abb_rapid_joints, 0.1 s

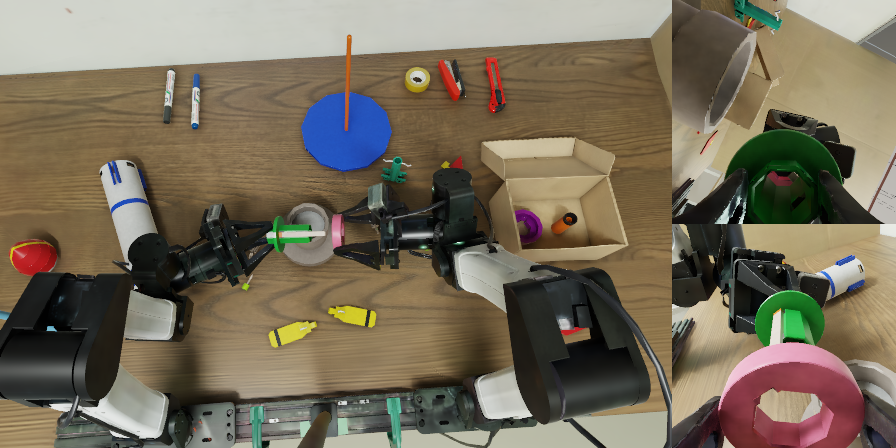R joints 8 95 33 28 -75 -21, 284 -48 150, 8 99 -14, 97 -11 -23, 60. L joints -6 104 18 79 62 -107, 296 76 133, 39 -92 -8, 41 9 91, 30. Camera 54 -25 835, 34 -2 -94, -7 -100 0
T_ROB_R: MoveAbsJ [7.9,94.7,32.7,27.9,-75.4,-21.2], vmax, fine, tool0;
T_ROB_R: g_MoveTo 60.0;
T_ROB_L: MoveAbsJ [-5.6,104.1,17.6,78.5,62.1,-107.0], vmax, fine, tool0;
T_ROB_L: g_MoveTo 29.8;

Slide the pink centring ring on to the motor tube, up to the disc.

T_ROB_R: MoveAbsJ [7.9,94.7,32.7,27.7,-75.4,-21.5], vmax, fine, tool0;
T_ROB_R: g_MoveTo 18.7;
T_ROB_L: g_MoveTo 0.0;
